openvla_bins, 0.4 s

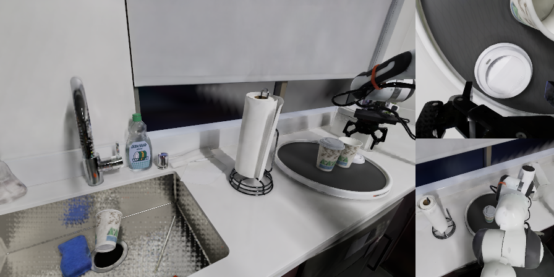R 679 33 904, -5 92 40, -79 -28 55, 83. Camera 450, 5 -91 -40

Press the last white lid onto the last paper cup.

126 141 135 128 128 128 255
